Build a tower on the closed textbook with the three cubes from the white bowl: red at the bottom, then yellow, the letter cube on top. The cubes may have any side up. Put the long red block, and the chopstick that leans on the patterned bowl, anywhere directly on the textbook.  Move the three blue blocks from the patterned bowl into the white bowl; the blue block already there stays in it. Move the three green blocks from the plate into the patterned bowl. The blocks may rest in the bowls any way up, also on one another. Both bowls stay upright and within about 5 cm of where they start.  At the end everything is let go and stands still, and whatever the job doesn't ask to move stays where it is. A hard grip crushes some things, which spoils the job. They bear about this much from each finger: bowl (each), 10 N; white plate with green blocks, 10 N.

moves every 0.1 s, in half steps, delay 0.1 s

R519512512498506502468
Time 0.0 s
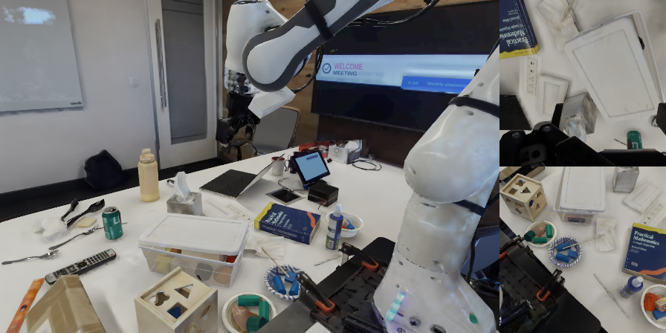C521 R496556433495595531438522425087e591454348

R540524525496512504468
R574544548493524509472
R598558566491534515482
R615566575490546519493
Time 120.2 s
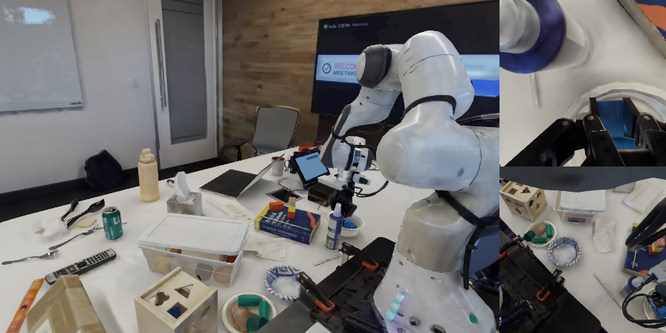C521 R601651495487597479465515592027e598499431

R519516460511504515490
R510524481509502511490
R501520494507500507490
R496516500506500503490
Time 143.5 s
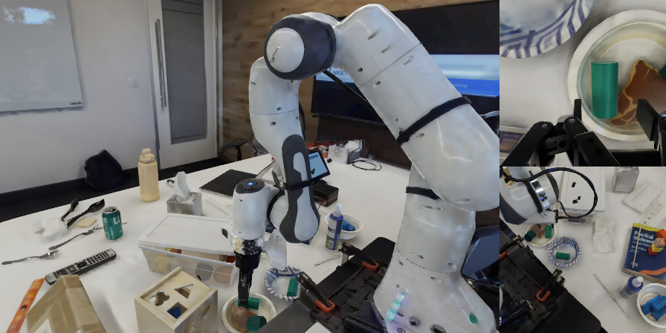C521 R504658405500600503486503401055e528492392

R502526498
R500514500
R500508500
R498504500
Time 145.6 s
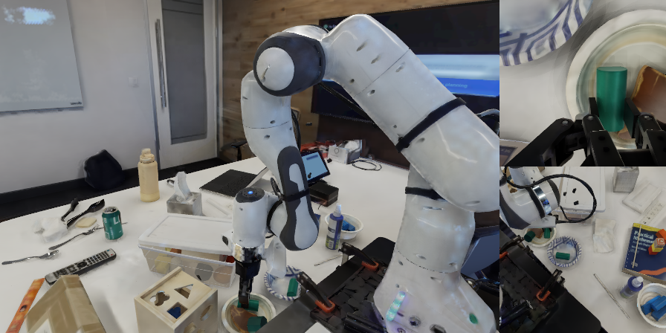C521 R504663405500600503485503401028e523497390

R502500500500500500471
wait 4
R502480502
R500460506
R499416516
R498372524
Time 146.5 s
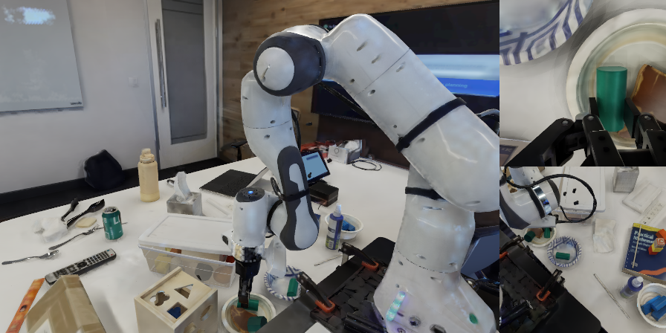C521 R504662405500600503485503401028e526495391

R501326536502492498490
R508292549506484498490
R537286563512472495490
R566294567515464491490
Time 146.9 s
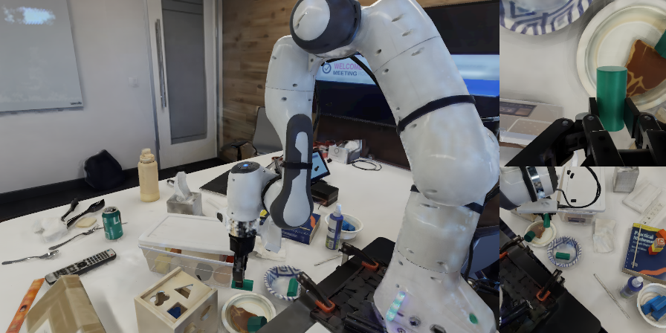C521 R499643410499600501487501401028e544480399

R614376567517456489490
R648454568519452486490
R658530563517454485490
R639572559513458487490
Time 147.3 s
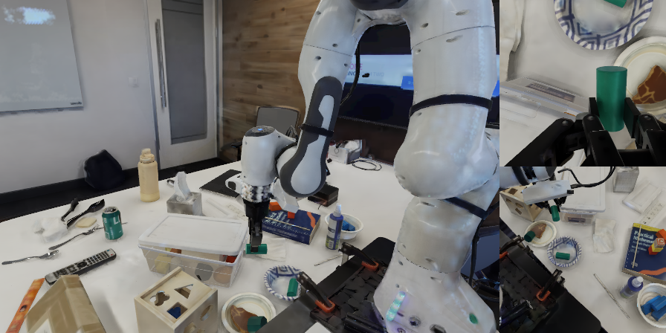C521 R512626421501600510509510401028e563466394

R590568541507472493490
R553582534506476496490
R527592538508478495490
R511596537508480497490
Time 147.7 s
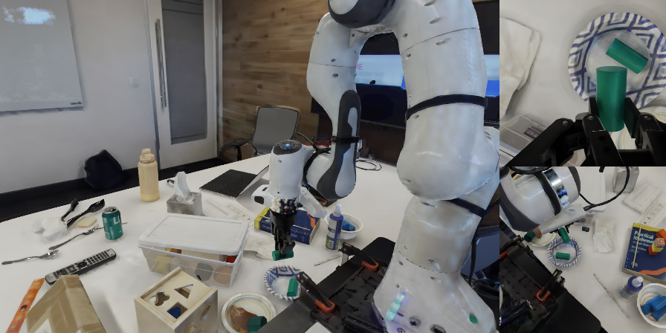C521 R531636425504599514526512404028e561471401

R503600536506484498490
R497590532506490500490
R493580531506496500490
R486564527506498501490
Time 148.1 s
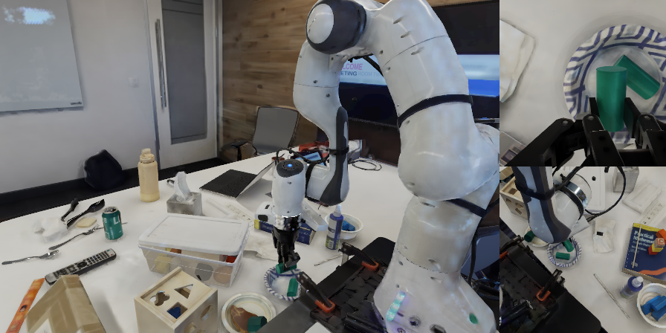C521 R534649427506599515534512407028e555481411

R486550527506500503490
R488530523506500505490
R490516523506500505490
R490504523506502505490
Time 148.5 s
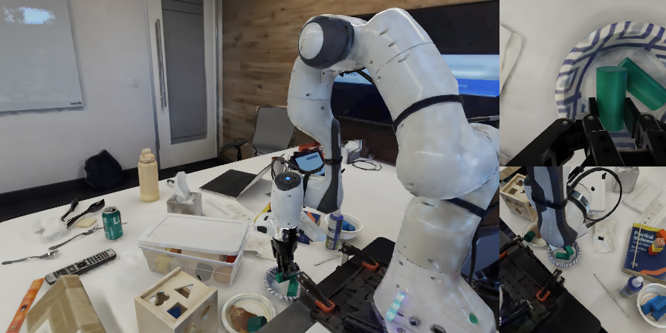C521 R534657426506599514535511407028e553488416

R490498525508502503490
R490498525508502503490
R490498525508500503490
R490498525506500503490
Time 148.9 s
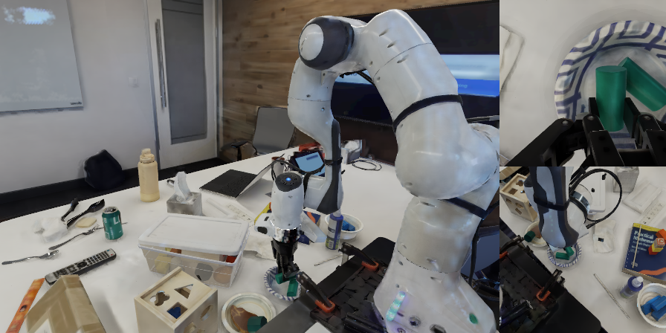C521 R534657426506599515535512407028e553489417

R492498521504500504490
R495498514
R499500508
hold
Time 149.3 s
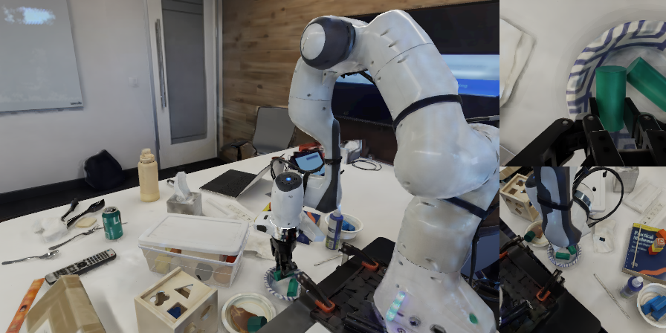C521 R533657429505598517534514407028e554489417

hold
hold
hold
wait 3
R500498500502500500514
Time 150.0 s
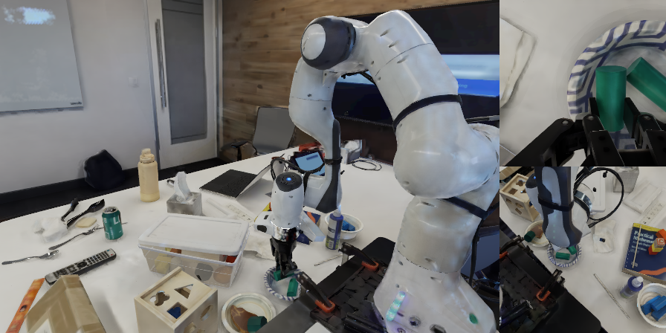C521 R533657429504598517534514407028e555489418

R500496500502500500512
R498480494500500500512
R495462488500500500505
R477438464496492494500
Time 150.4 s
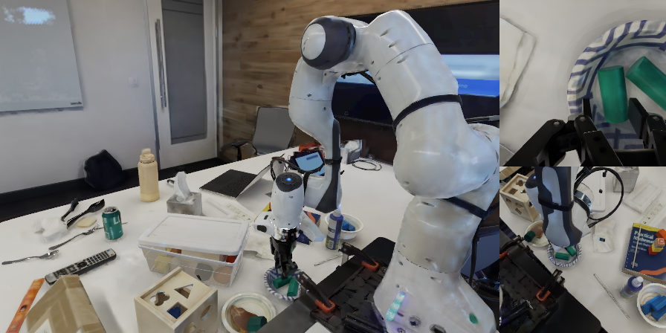C521 R533657429504598517534515407040e554488417

R463414439491484491500
R454412428489474487500
R458418427487468485500
R460426427483464483500e524426432
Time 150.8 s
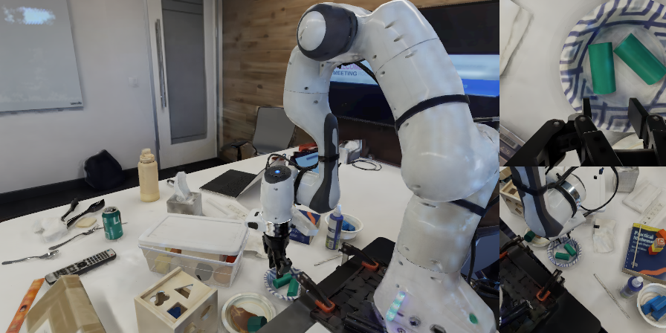C521 R526650423508599513541508409040e550483409

R481438439483466483500e543440460
R480442433476458480526
R494452448479466486526
R481448437470456482523
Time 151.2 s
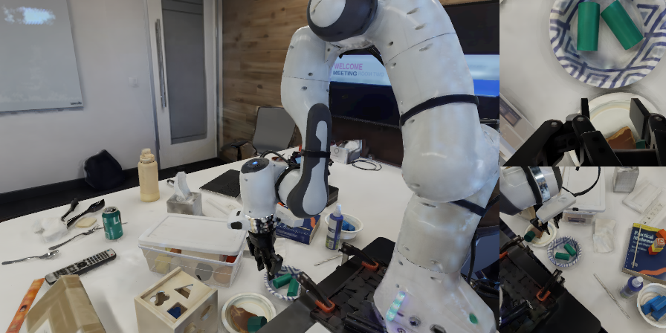C521 R518643412515599506556497417048e551477403

R467452420462448479514
R450454402456440478500
R437482399456442482500
R433512399457446486500
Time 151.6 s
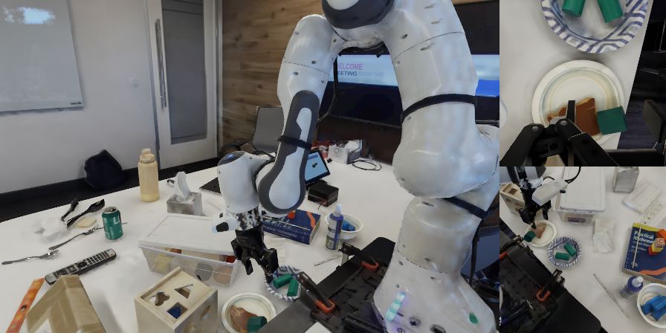C521 R512637400525597494574477436067e555475403

R455544421465464491500
R477564442471478492500
R493556466480490496500
R501538486488494497500
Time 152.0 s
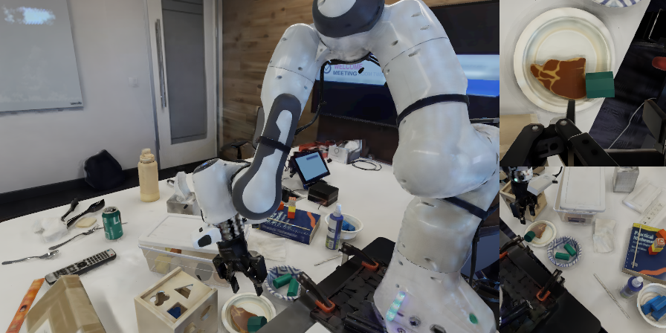C521 R505640388531594486582466455067e550481407

R500520500494496499500
R500508506496494498500
R501502508
R502502506
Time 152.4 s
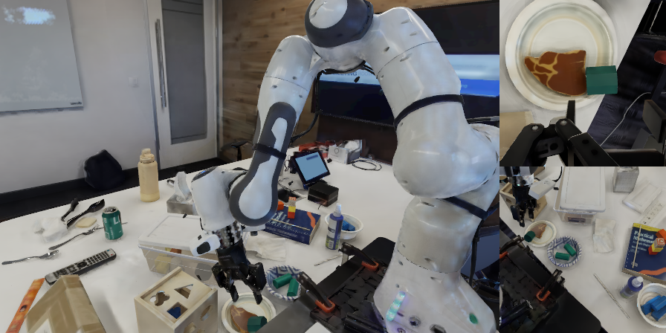C521 R505643387532593483582464456067e548485410

R502502504
hold
hold
hold
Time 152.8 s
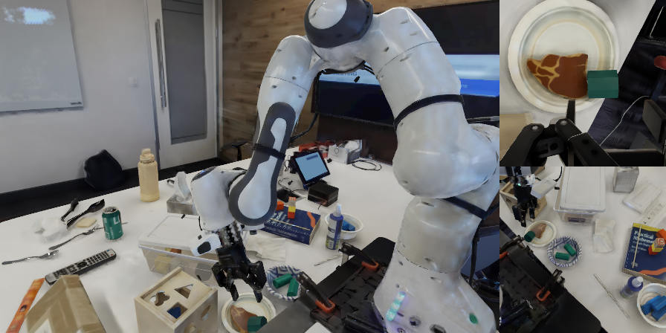C521 R505644388533593484583463459067e548485410

hold
hold
hold
hold
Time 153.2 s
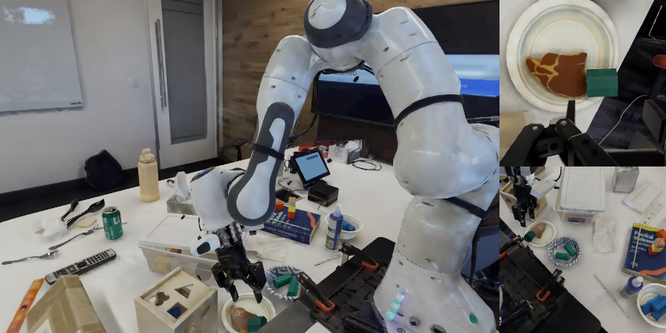C521 R505644387533593483583463459067e548485409

hold
R506522498500496498500
R511544493498492496500
R519566488498490496500
R525582486498490498500
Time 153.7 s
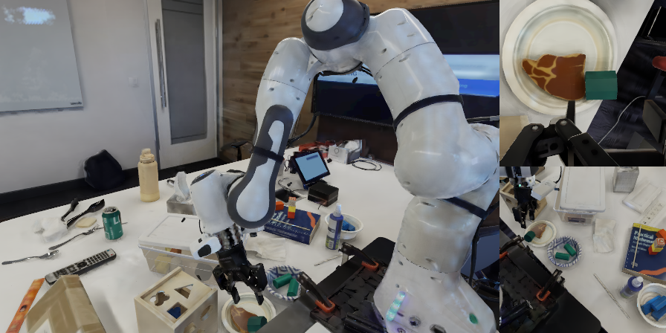C521 R507646387535592483583461460067e546487410

R523580486498494500500
R517574487
R509550489
R501528494502502506500
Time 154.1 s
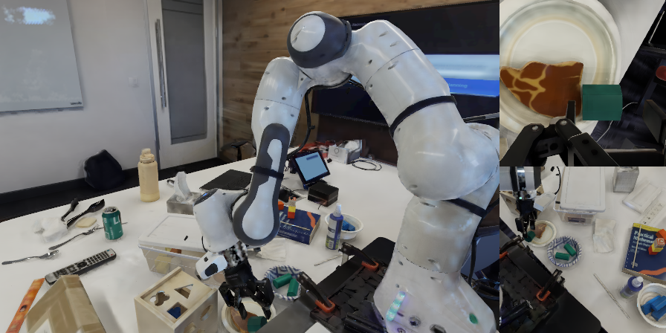C521 R512656385539591482583458465067e542494412

R496512496502502506460
R492504499504502506460
R490502501504502506460
R492502499504502506460
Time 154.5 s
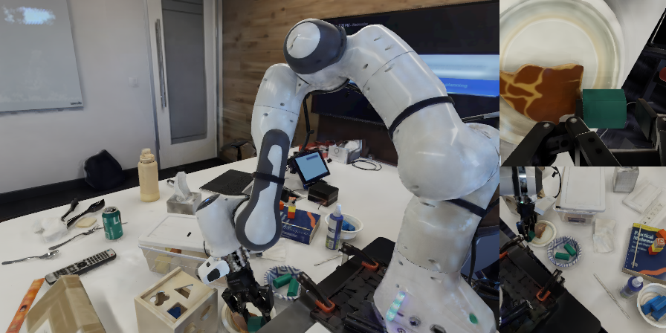C521 R513659384539590482583457465048e541497413

R492502499504502506460
R494500499502500506460
R494500499502500506460
R494500499500502506460
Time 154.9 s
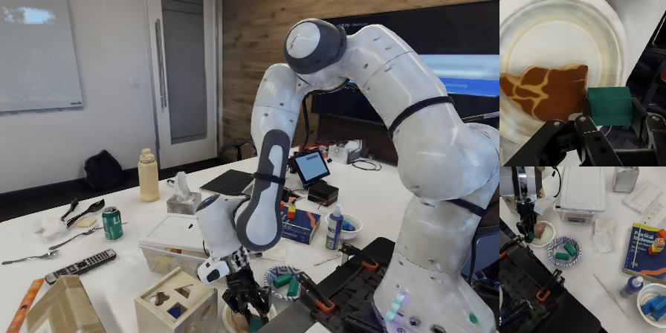C521 R512659385538591483583458464040e540497413

R494500499
R494500499
R494500499
R496500498
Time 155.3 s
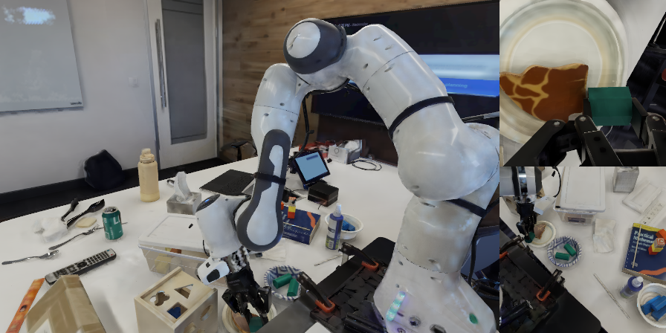C521 R512659385538591483584459464040e540497413

R496482498
R496462498
R498420498
R504378498
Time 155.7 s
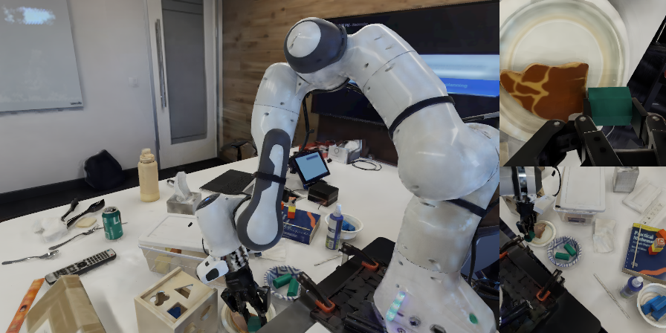C521 R511658385536592483584460464040e542495412

R514334499504506500490
R524306504506510498490
R535294509512518497490
R543294512516526497490
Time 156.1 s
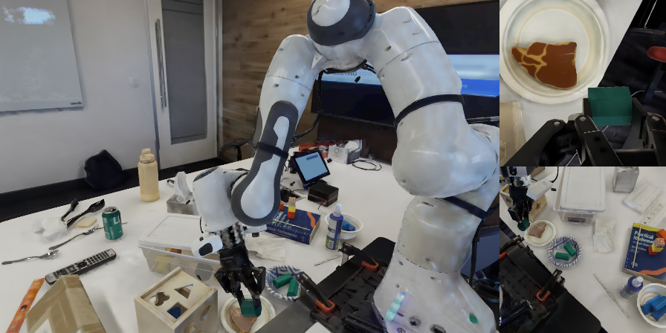C521 R506639383532593480583463458040e551482407

R565318537522534498490
R585342561524540498490
R606430592526544498490
R618510613528548496490
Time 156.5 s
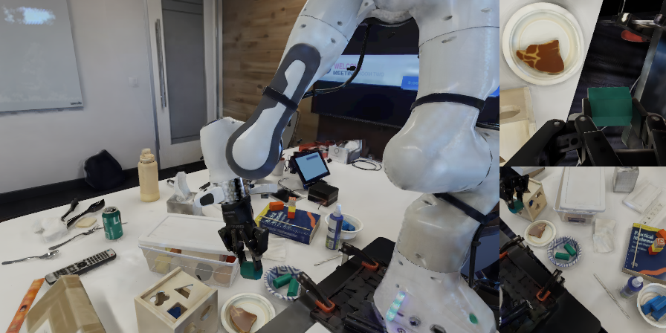C521 R507613387525595480574468440040e566462389

R611580607522550498490
R591622587512554503490
R572642566502554506490
R554652550499552508490
